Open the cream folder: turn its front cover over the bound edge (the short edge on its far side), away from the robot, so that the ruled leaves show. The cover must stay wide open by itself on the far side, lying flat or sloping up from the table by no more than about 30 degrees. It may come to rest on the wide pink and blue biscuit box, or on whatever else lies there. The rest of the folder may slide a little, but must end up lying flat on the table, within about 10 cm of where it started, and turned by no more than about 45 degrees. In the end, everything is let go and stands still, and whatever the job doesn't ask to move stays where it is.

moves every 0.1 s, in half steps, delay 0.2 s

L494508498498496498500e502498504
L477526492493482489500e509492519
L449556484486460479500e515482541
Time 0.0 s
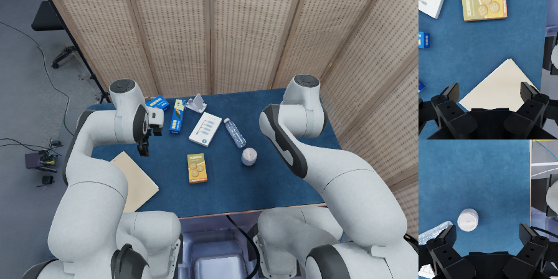C560 R571705364500600496499496400085e573617249 L443704362499600498504498400085e449618246

L420594468476434466500e519470572
L395628452469410454500e514460603
L383652435466390443500e500456630
L376664416464372439500e481458647
L379666399465358435500e457464651
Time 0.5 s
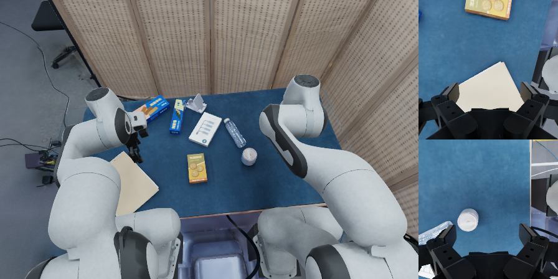C560 R571705364500600496499496400085e573617249 L431714357517598492534487407085e451616252

L389662381465348435500e431474645
L404654368467344437500e408486629
L422644360466344439500e392498608
L444630359468352443500e385508584
L464614365472364450500e387514560
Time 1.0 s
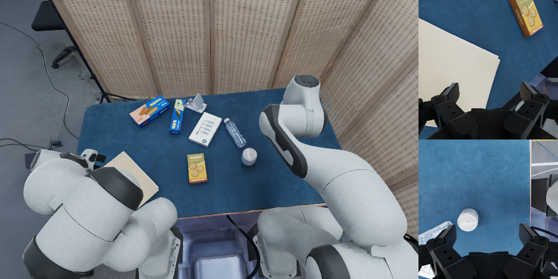C560 R571705364500600496499496400085e573617249 L411739338554584507579452462085e447610272

L481596382475384456500e397518538
L495576405479406464500e414518524
L503552438484436475500e437516515
L504532468487462483500e461510511
L505518492493480489500
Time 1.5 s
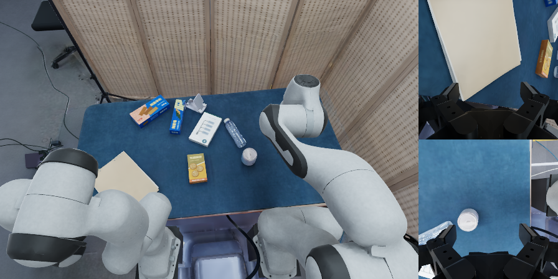C560 R571705364500600496499496400085e573617249 L402760311555569547559428537085e429612282

L502512502494490494500
L502510502496494496500
L504510502496494496500
L504510502496494496500
L504510500496496496500
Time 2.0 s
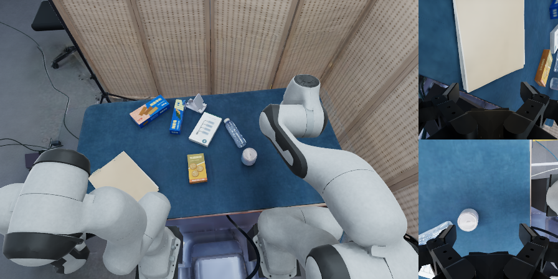C560 R571705364500600496499496400085e573617249 L402762309553568551551427545085e425613282

L504510498
L504506498
L502504500
hold
hold
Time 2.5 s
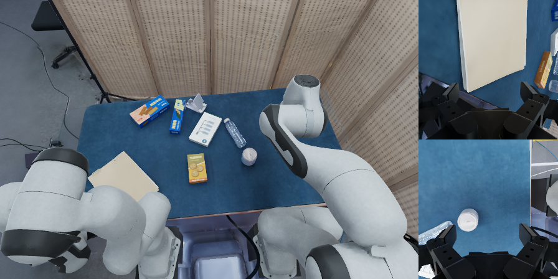C560 R571705364500600496499496400085e573617249 L403763308553568551549427547085e424613283

L496498502
L496498500
L496498500
L496498500
L498498502
L498498502
hold
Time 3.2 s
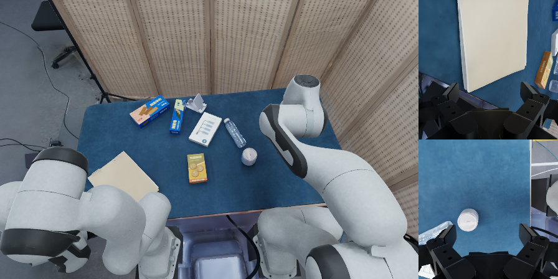C560 R571705364500600496499496400085e573617249 L403763308553568550549427548085e424613284

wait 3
L504506506
L505512510
L509516513
L511518509
L514522505
L514526505
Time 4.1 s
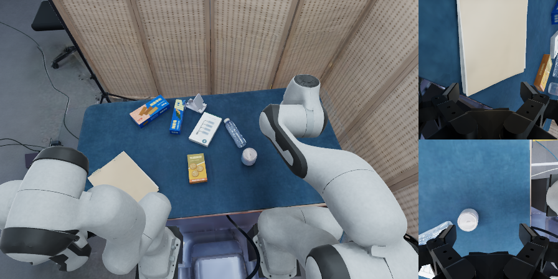C560 R571705364500600496499496400085e573617249 L403763310552568552548426548085e423614284

L516526505
L516526503500506504500
L514520501500506504500
L512516499502506502500
L510512497
